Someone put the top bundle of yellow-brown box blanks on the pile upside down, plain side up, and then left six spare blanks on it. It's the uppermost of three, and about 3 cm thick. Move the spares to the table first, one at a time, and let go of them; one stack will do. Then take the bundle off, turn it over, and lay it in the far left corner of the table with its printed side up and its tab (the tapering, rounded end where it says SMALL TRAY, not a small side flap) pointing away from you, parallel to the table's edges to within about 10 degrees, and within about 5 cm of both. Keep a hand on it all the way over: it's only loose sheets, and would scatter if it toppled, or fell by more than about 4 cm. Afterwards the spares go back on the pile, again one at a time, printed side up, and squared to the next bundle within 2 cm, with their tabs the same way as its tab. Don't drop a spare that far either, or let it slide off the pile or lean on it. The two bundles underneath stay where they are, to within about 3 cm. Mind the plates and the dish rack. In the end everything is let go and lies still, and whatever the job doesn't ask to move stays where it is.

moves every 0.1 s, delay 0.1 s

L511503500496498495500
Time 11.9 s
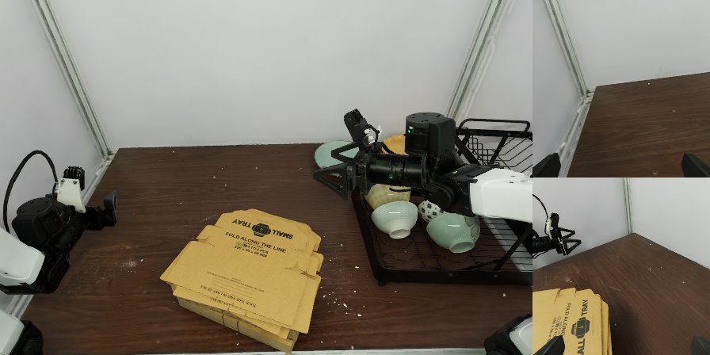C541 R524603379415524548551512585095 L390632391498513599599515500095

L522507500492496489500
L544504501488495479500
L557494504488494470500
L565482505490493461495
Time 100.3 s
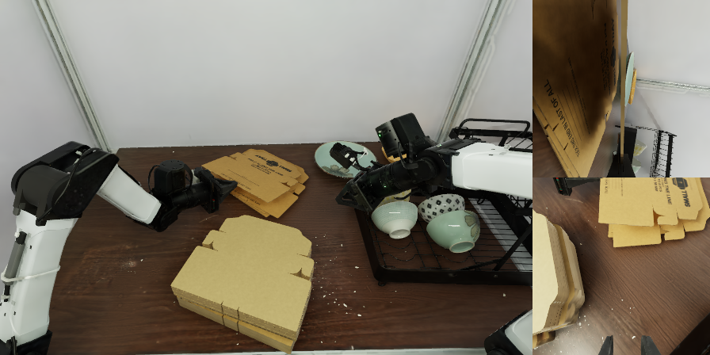C541 R536628380446573541566507574022 L471649416579521557514402517002

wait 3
L499506501500500500500
L499511500501500499500
L499513500
L500511500
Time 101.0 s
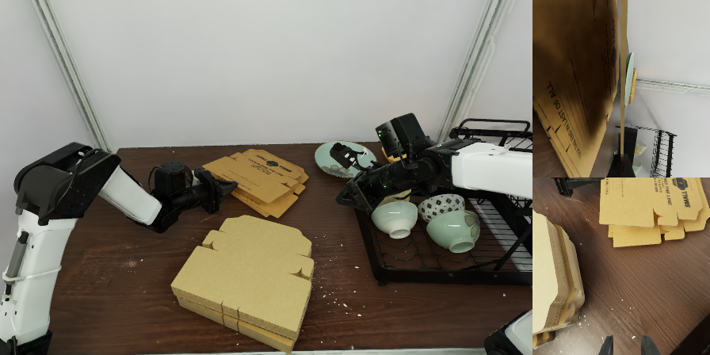C541 R536628380446573541566507574022 L471652416579521557514402516002

L500506499
L500504499
L500504499492500506518
L500504500484500512518
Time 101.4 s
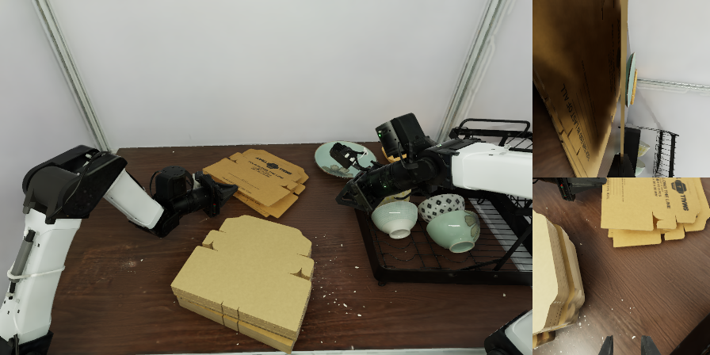C541 R536628380446573541566507574022 L471653416579520557514402515003

L501507501478500518531
L501501501475500520517
L501498500476500521516
L499505494475500522507
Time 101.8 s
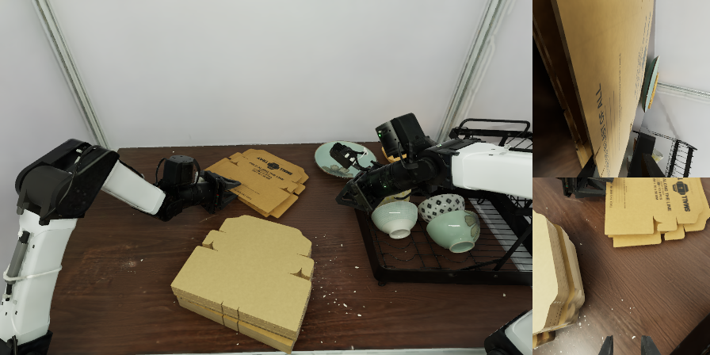C541 R536628380446573541566507574022 L472654420575541552528409532036

L495511485476500520500
L490513478477500518500
L486511474483500513500
L484504474488500509500
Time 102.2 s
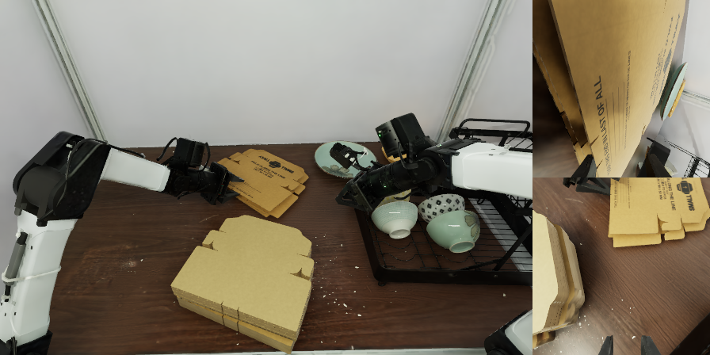C541 R536628380446573541566507574022 L472658419567561542541422548040

L485493475495500504500
L484485475500500501500
L482477475503499498500
L483470479506499496500
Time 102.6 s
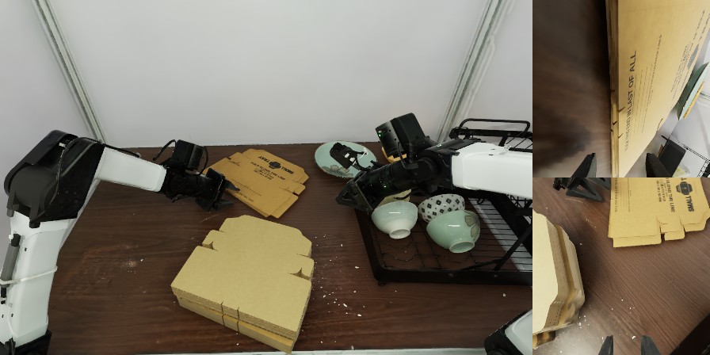C541 R536628380446573541566507574022 L469659413566565539543425551040

L489471487506499496500
L492475494505499496500
L494482498503499497500
L493490496
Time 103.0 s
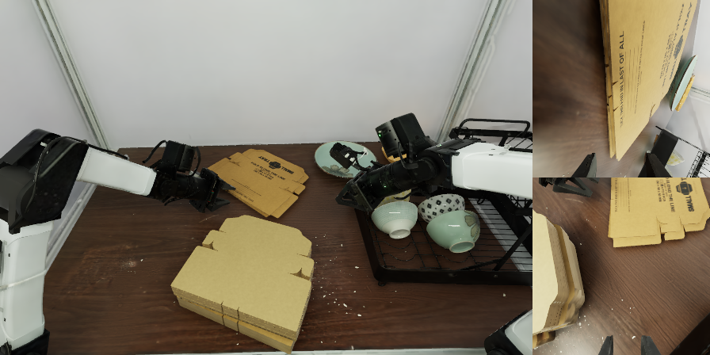C541 R536628380446573541566507574022 L468654411568560543541421546040

L493492494
L493493494
L494492495
L497492497
